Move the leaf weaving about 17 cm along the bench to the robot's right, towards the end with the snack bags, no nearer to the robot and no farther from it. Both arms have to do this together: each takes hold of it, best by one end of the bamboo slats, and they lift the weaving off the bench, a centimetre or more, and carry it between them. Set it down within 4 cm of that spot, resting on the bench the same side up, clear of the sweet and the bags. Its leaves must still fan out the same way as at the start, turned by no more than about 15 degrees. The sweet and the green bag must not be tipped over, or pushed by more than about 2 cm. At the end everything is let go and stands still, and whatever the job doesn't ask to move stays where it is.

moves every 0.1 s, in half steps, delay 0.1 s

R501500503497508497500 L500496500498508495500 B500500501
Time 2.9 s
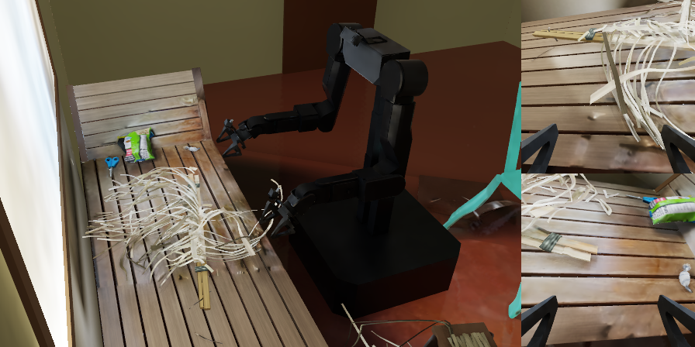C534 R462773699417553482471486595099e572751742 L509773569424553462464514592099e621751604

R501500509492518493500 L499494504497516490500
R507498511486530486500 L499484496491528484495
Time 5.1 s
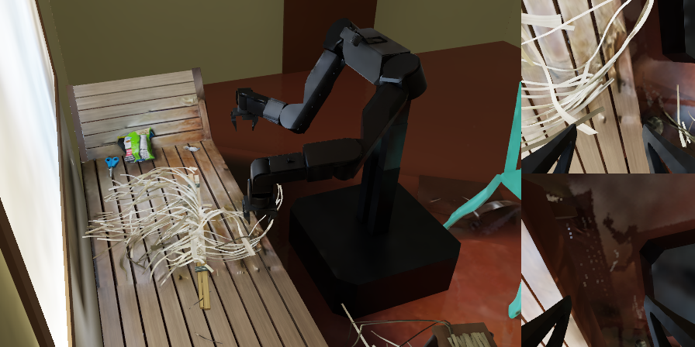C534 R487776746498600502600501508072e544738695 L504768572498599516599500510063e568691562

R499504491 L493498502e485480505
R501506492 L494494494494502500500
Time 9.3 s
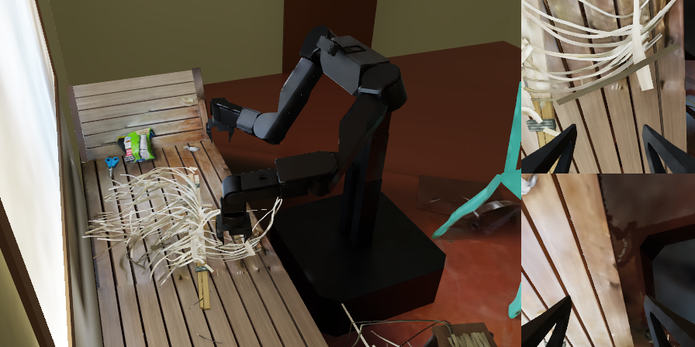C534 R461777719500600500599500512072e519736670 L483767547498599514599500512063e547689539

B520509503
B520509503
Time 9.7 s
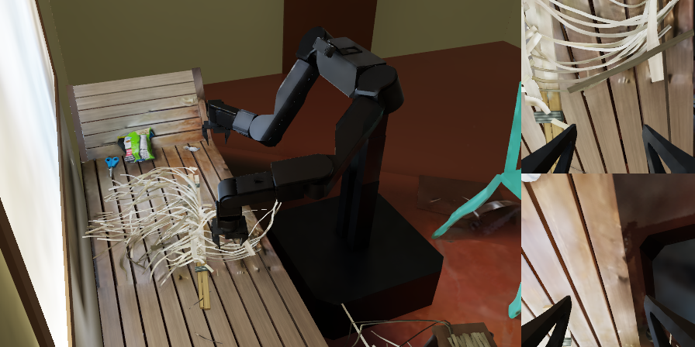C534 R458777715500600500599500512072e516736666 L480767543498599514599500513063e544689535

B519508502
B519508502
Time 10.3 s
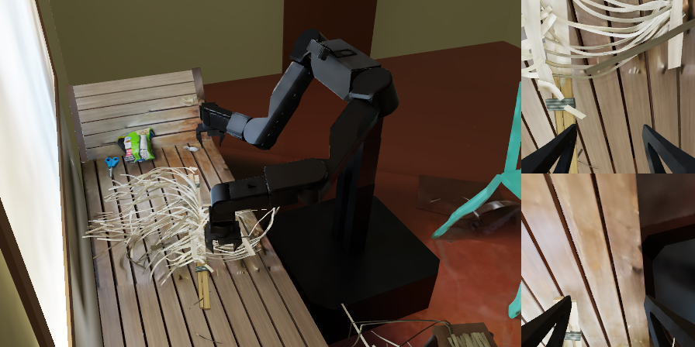C534 R452777709500600500599500513072e510736660 L476767537498599514599500514063e540689530

B519508503
B519508502
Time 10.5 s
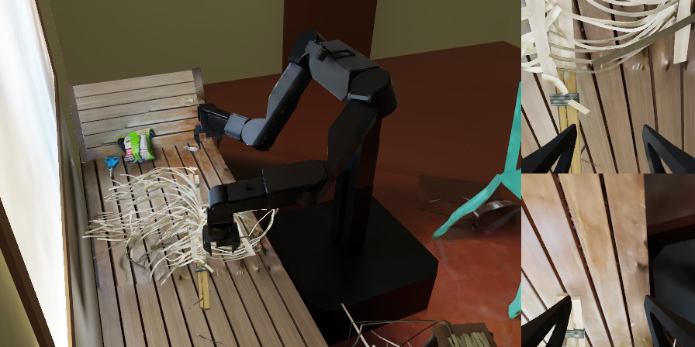C534 R450777706500600500599500513072e508736658 L474767535498599514599500514063e538689528

B519508502
B519509502
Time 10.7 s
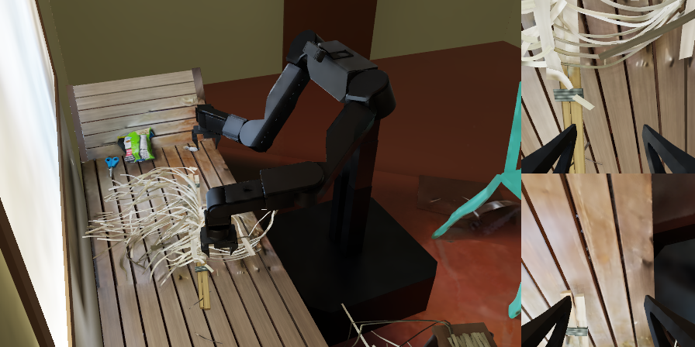C534 R448777704500600500599500514072e507736656 L473767533498599514599500514063e537689526

B519509503
B519509503
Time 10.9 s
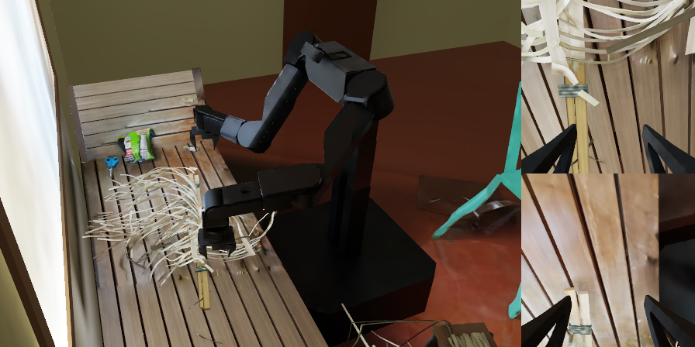C534 R446777702500600500599500514072e505736655 L471767531498599514599500514063e535689524

B519509503
B519508503
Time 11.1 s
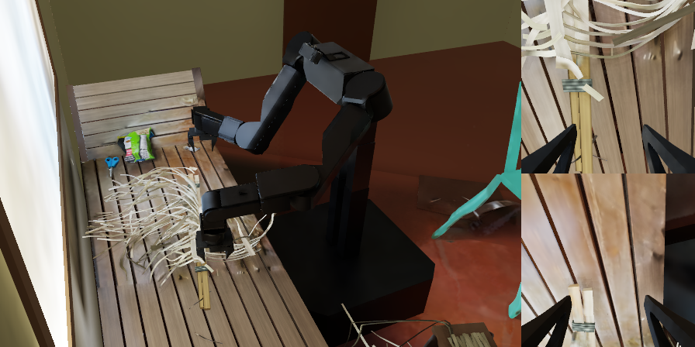C534 R445777700500600500599500514072e503736653 L470767529498599514599500515063e534689522

B519508502
B520508502
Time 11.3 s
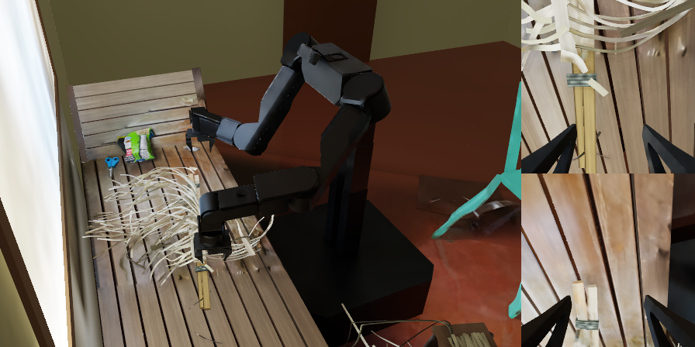C534 R442777697500600500599500514072e501736650 L468767526498599514599500515063e532689520

B520509503
B520509503
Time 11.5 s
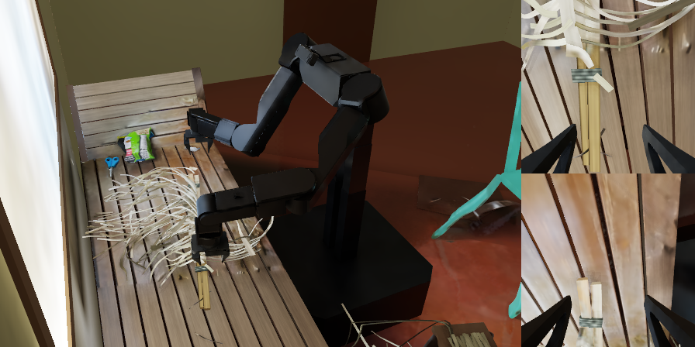C534 R441777696500600500599500515072e500736649 L467767525498599514599500515063e531689518

B519509503
B519509503
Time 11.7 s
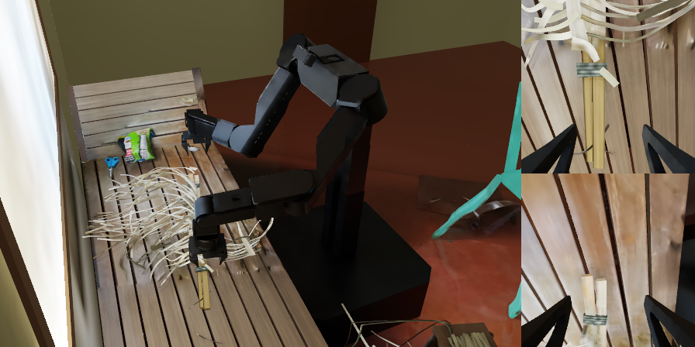C534 R439777694500600500599500515072e498736647 L465767523498599514599500515063e530689516

B519508503
B519508502
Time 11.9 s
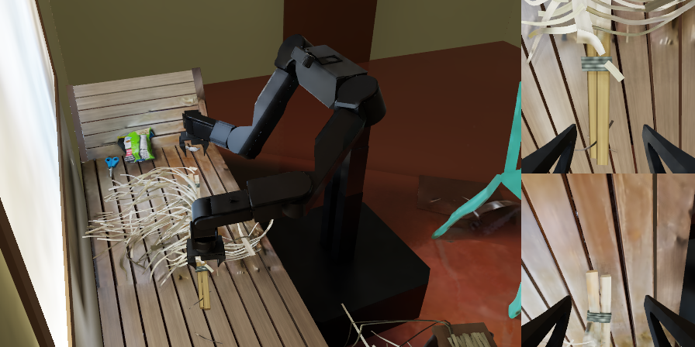C534 R436777691500600500599500515072e496736644 L464767520498599514599500516063e528689514

B519508502
B514507502
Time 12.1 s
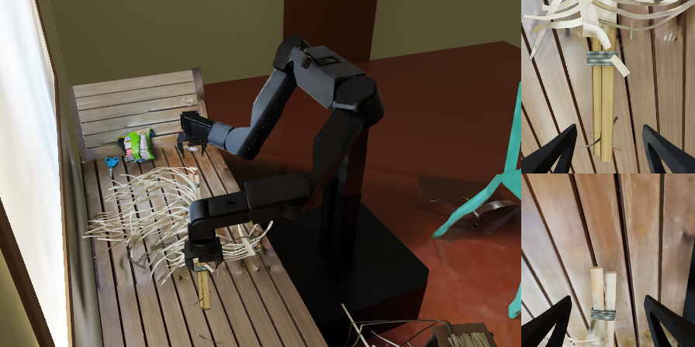C534 R435777689500600500599500515072e494736643 L462767519498599514599500516063e527689512

B510505501
B506503501
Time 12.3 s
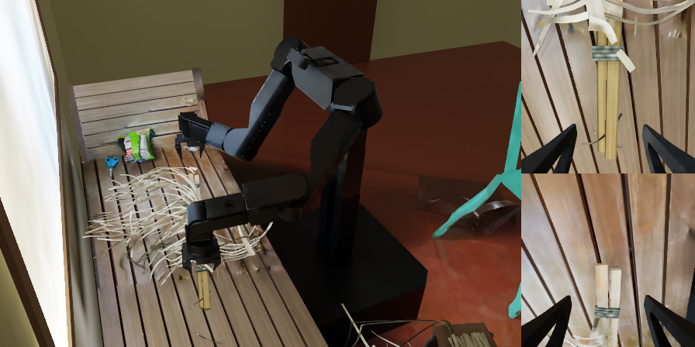C534 R433777688500600500599500516072e493736641 L461767517498599514599500516063e525689511

hold
hold
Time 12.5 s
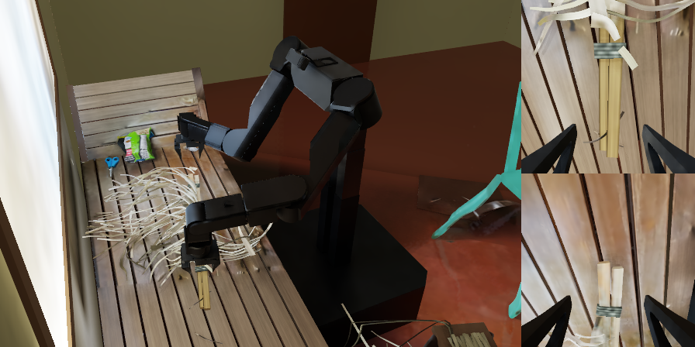C534 R433777687500600500599500516072e492736640 L461767516498599514599500516063e525689510

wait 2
R507514490 L499512508
R512528479502502501500 L498526519
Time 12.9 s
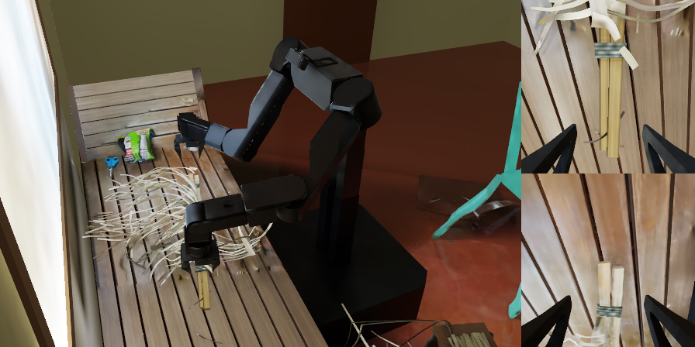C534 R433777687500600501599500516072e492736640 L460767516497599514599500516063e525689510

R515556472e515496472 L498548525503502499500
R517574477e513498481 L502570531503504497500e473516527
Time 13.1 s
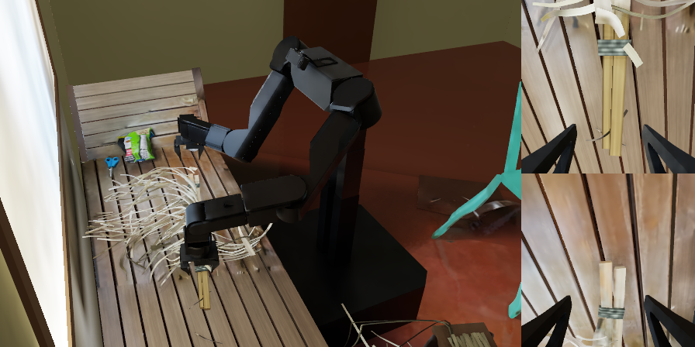C534 R433779686498600503599501515072e493736638 L459769516496599514599502516063e524689511

R514558478492502499500 L509562519499504493500
R504544486 L514552508499502493500
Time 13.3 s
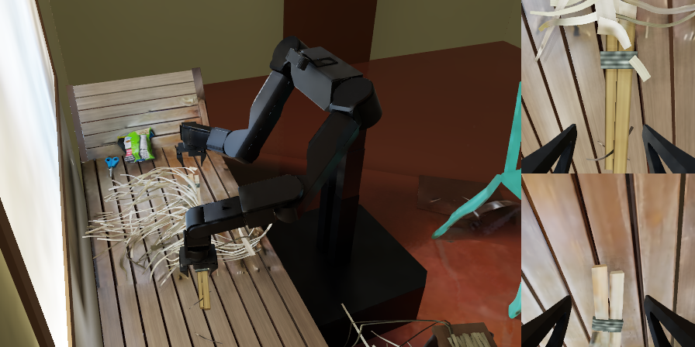C534 R434786684498600502599501514072e494736636 L459774519496599515599502515063e522690513

R506546496 L505546502
R511550496495500496500 L510548507
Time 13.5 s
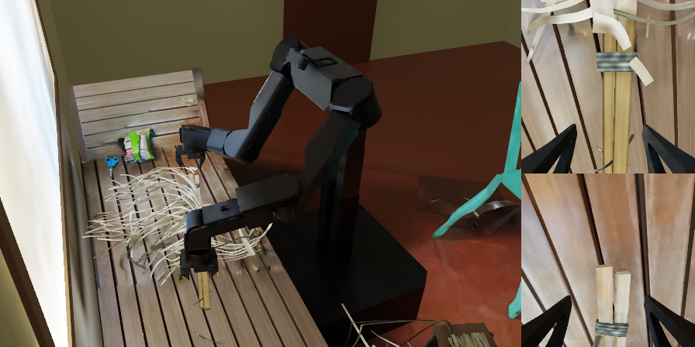C534 R433788682497600502599503515072e495736636 L458778519496599515599502515063e521691514

R514544502 L511544509
R515538511 L508536508
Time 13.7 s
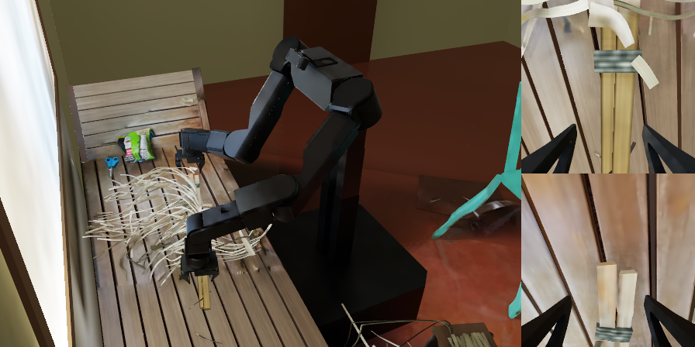C534 R433792680497600500599503516072e495736636 L459781519496599515599502516063e520692516

R514532517 L507530505
R512530516 L508528506
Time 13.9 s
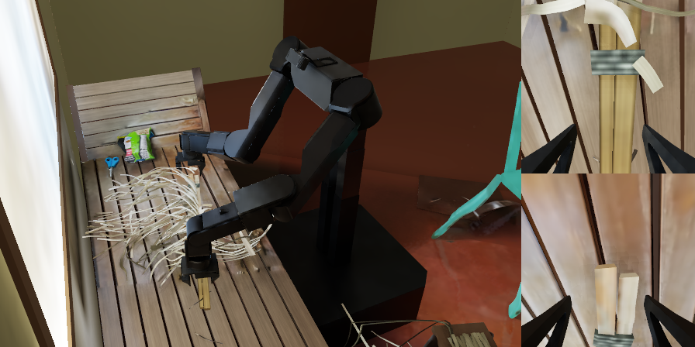C534 R433794680497600500599503516072e495736637 L459783519496599515599501516063e519693517

R513528515 L509528509
R513528515 L509528509
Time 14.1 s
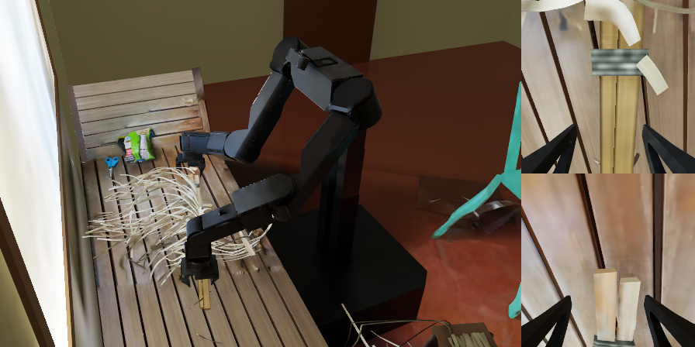C534 R433796680497600500599503516072e495737637 L459785519496599515599501516063e518693518

R512528516 L508528508
R513524515 L505522509
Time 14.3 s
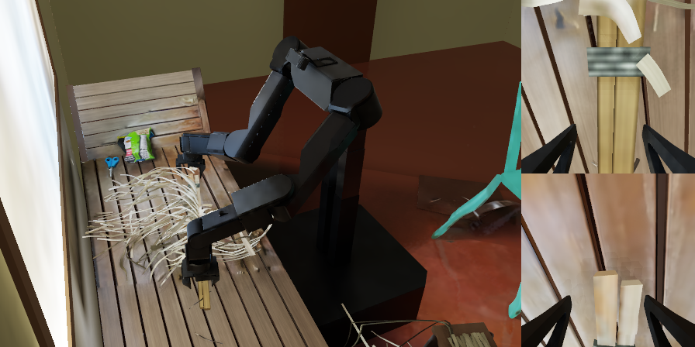C534 R433797680497600500599503516072e495737638 L459786519496599515599501516063e517694518

R513518515 L508518508
R513514515e509512519 L508514508
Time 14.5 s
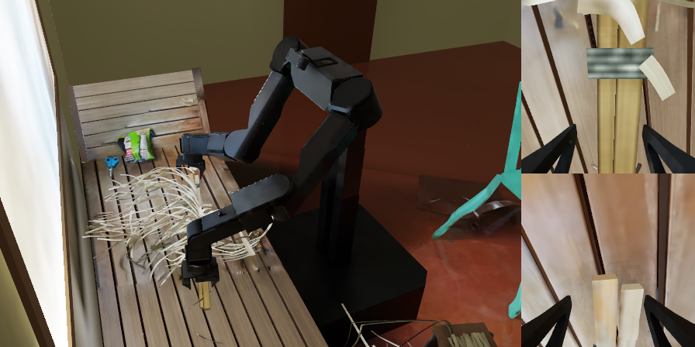C534 R433798680498600500599502516072e495737638 L459787519496599515599501516063e517694519

R513514515e509512519 L508512508
R511512520 L508512508
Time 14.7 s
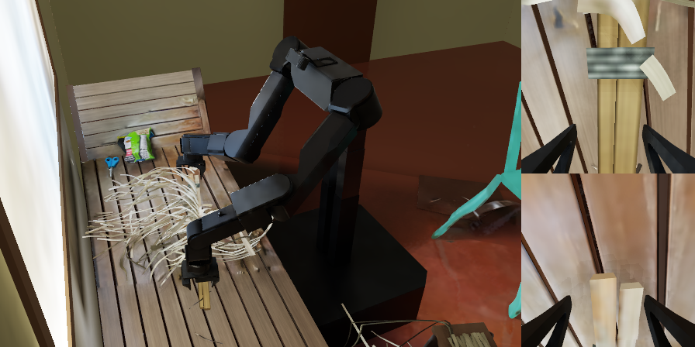C534 R434799679498600499599502515072e495738639 L459787519496599515599501516063e517694519

R506508516 L508512508
R504506511 L506510507
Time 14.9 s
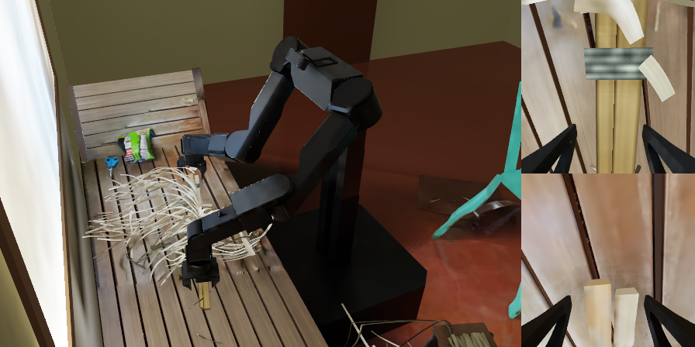C534 R434799681498600500599502514072e496738640 L459788519497599515599500516063e517695519

R505506504 L502506505
R504504502
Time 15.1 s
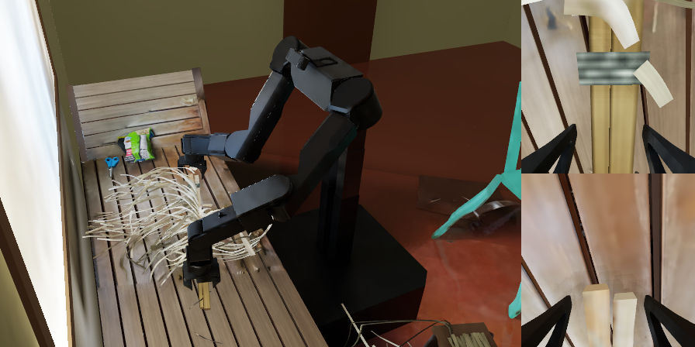C534 R435800681499600500599501514072e496738640 L460788520498599515599500515063e517695520

hold
hold
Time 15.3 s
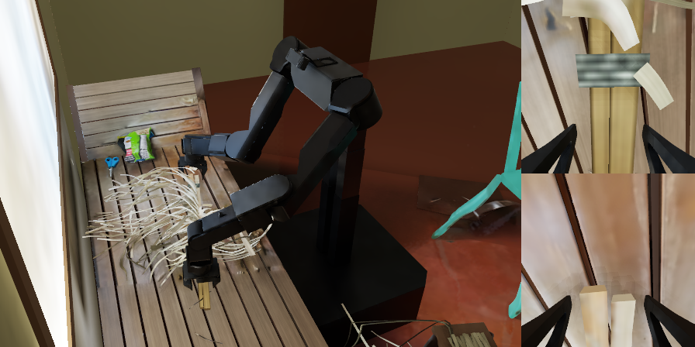C534 R435800681499600500599501515072e496739640 L460789520498599515599500515063e517695520

hold
R501500503500500500460 L500500500500500500460
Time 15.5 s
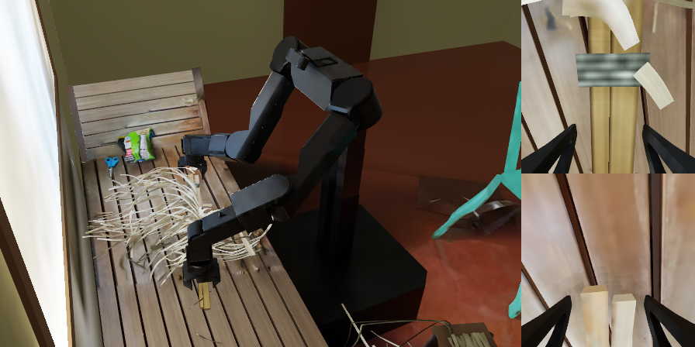C534 R435800681499600500599501515072e496739640 L460789520498599515599500515063e517695520

R500500500500500500460 L500500500500500500460
R500500500500500500460 L500500500500500500462
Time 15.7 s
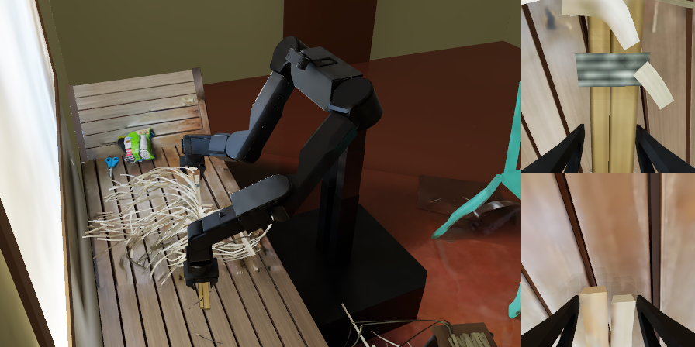C534 R435800682499600500599501514039e496739640 L460789520498599515599500515029e517695520

R500498500500500500472 L500500500500500500481
R500498500500500500473 L500498500500500500483
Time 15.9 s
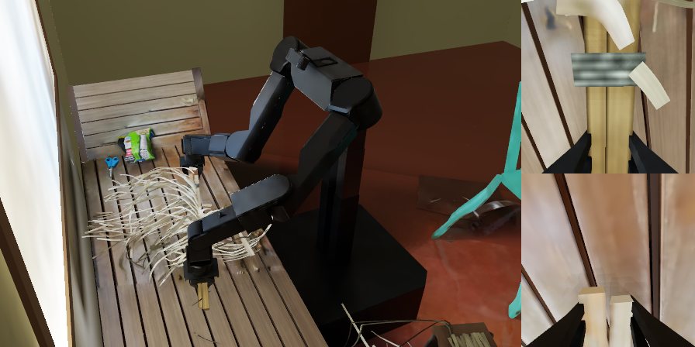C534 R435800682499600500599501515038e496739640 L460789520498599515599500515027e517695520

R500498500502500501473 L500498500500500500484
L500498500500500500484
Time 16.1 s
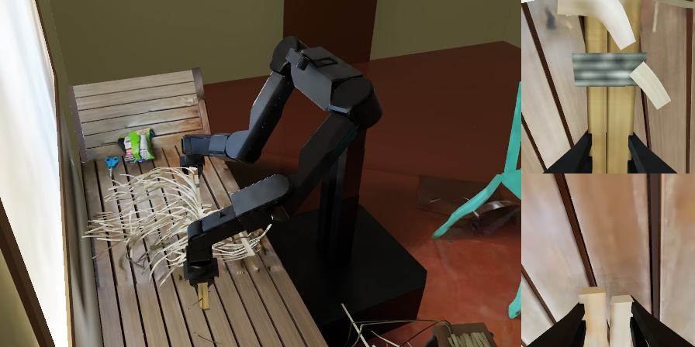C534 R435800682499600500599501515038e496739640 L460789520498599515599500515026e517695520

R500492500 L500492500
R500486500 L497484501
R500458500 L498458499
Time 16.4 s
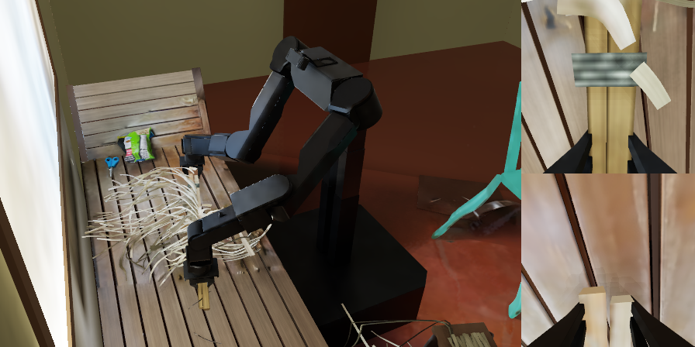C534 R435800682499600500599501515038e496739640 L460789520498599514599500515026e517695520

R497432501 L497432501
R491448496 L491444496504500506490
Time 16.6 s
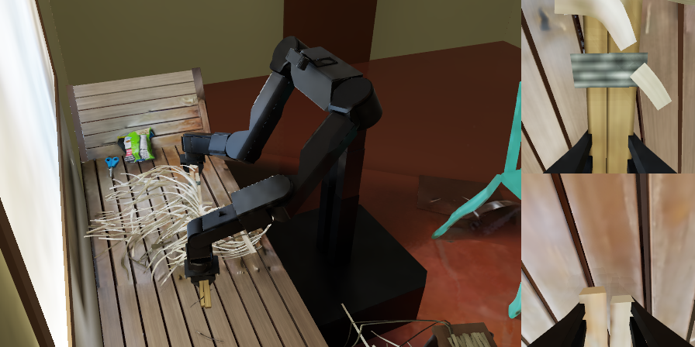C534 R436796683501600500599499515037e496739640 L461787521501599513599497515026e518695519

R487472490 L489464491502500505490
R488482493 L488476493
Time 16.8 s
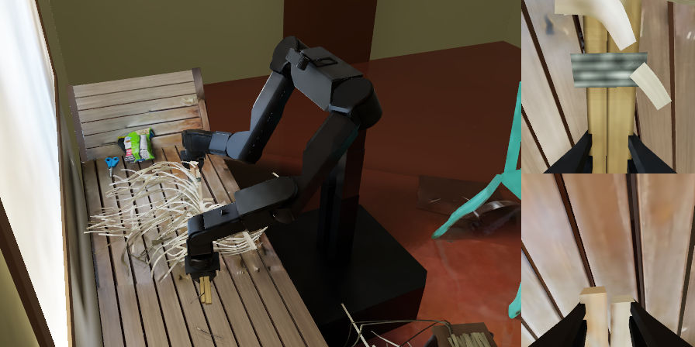C534 R437794683501600500599499515036e497739639 L462784521500599514599498515026e520694516

R488482493 L487476494
R488484493 L487476494
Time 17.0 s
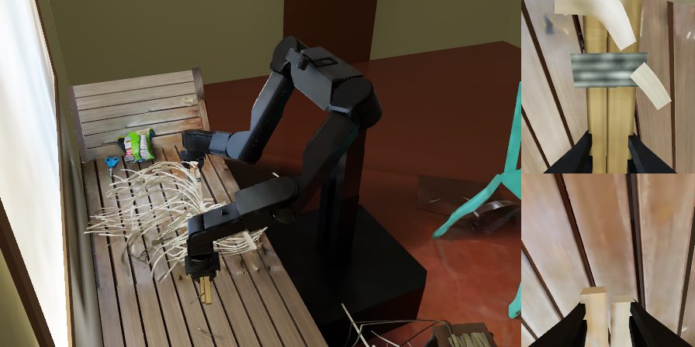C534 R437793683501600500599499515036e497739639 L462784521500599514599498515026e520694516

R486486492 L487476494
R490490493 L492482494
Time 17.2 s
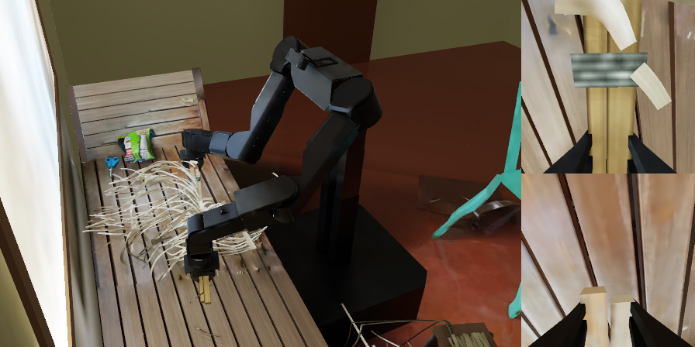C534 R436792683499600500599501514036e496738639 L461783521500599514599498515026e520693516

R497496497 L499492497
hold
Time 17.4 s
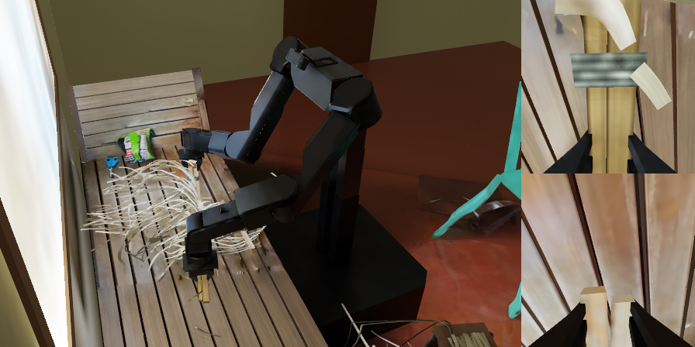C534 R435792682498600500599501515036e496738638 L460781520499599514599499515026e520693516

hold
hold
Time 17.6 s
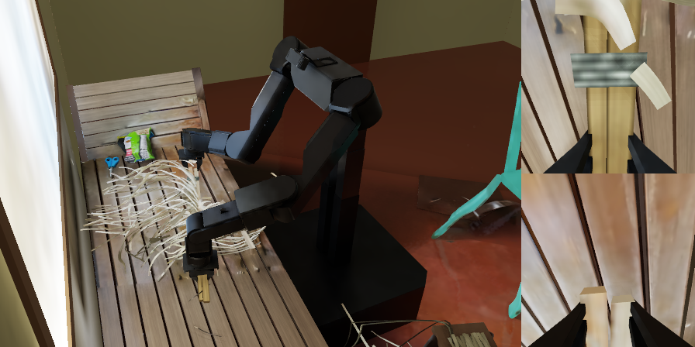C534 R435791682498600500599501515036e496738638 L460781520499599514599499515026e520693516

hold
R490496517499498497490 L498496519
R478492536499496497490 L498492539501496503490
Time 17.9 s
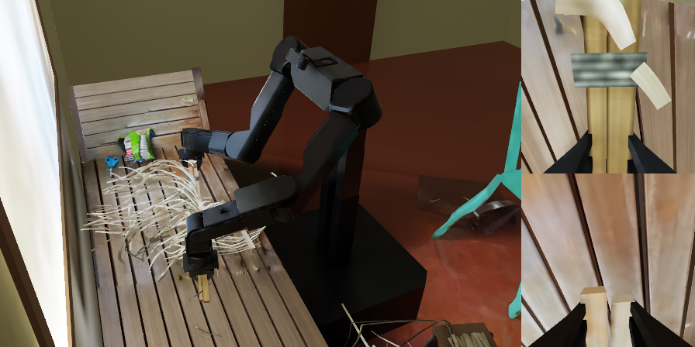C534 R435791682499600500599501515036e496738638 L461781520499599513599499515026e520693515

R460494557500494500490 L493494565503496503490
R457500568503492499490 L498506578505494502490
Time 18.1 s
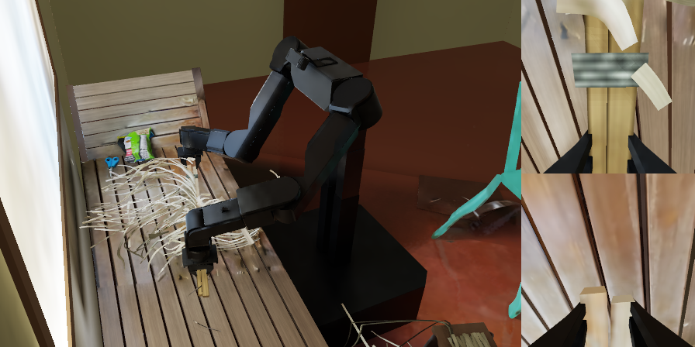C534 R431789687498600500599502516036e492737642 L459777525497599513598500518026e523696515

R466506562501494498490 L500510570
R464504567501494498490 L496510573502496501490e502530516
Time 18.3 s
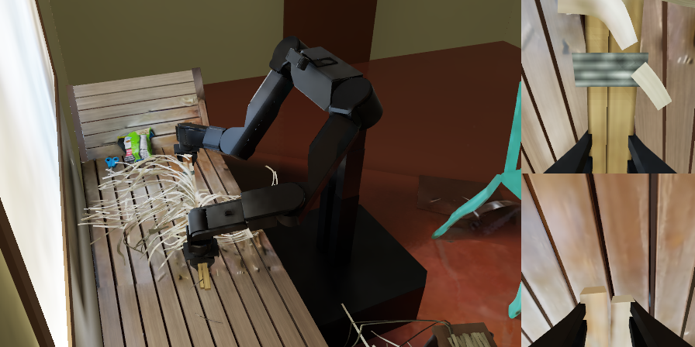C534 R428790690499600500598501518036e490737646 L460778529497599513598500520026e525699515

R458504571501494498490e451484561 L493508580500496500490e496526518
R457506568500494500490e452480560 L495512575500498500490
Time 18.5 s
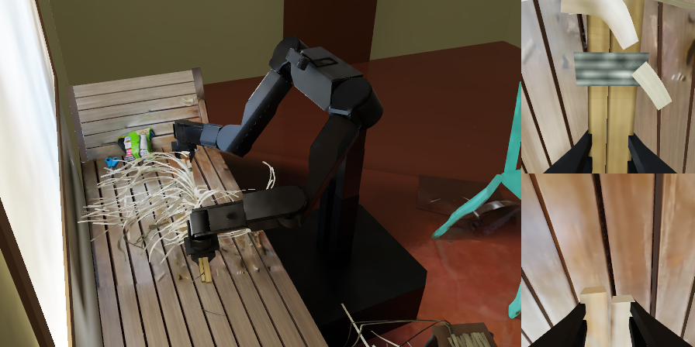C534 R424789696499600500598501520036e486737651 L459777536497599514597500523026e525702516

R463516564499494497490 L501522572499496497490
R469522565497494497490 L502526573
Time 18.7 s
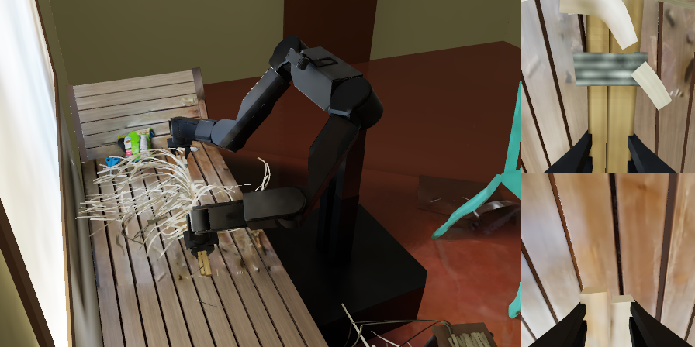C534 R420789702498600501597502523036e481734657 L458777542496599514597501525026e525704517

R471520561496494498490 L502526569501498498490
R476524549 L500526555
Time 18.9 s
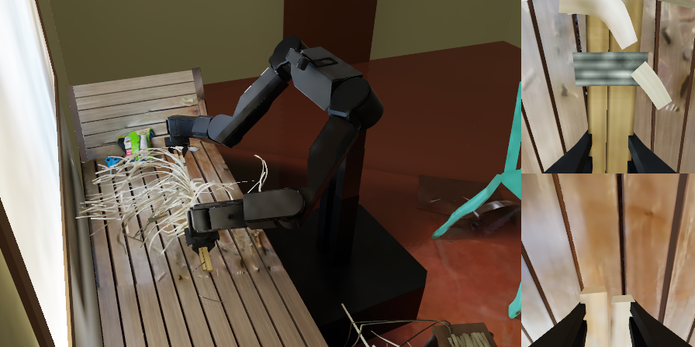C534 R417791708499600501597501525036e478733663 L458779549496599514597500526026e525707520

R483528534498496499490 L503530538500498500490
R489526526 L504530530
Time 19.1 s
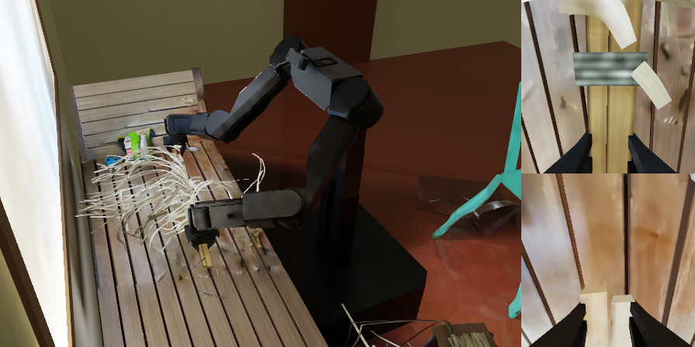C534 R414793711499600501597501526036e476732668 L457781553495599514596501527026e524709522

R493520525 L505526528
R496520520 L502522521
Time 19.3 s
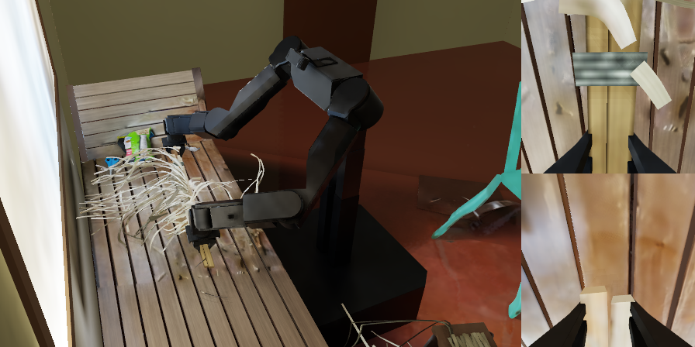C534 R413795713499600501596501527036e475731671 L458783555495599515596501528026e524711523

R500520515 L502524514
R501520512 L506530511
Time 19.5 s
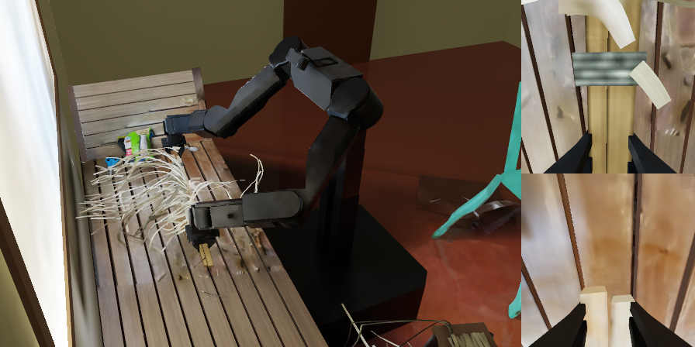C534 R412797714499600501596501527036e474730674 L457784556494599515596502527026e524711524

R504520511 L506532511
R503518512 L506530511
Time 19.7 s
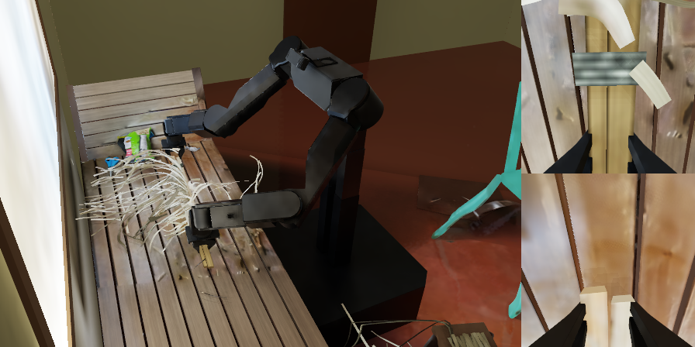C534 R412798714499600501596501527036e474730674 L457785556494599515596502527026e524711524

R503518512 L506526511
R504512511 L508522512
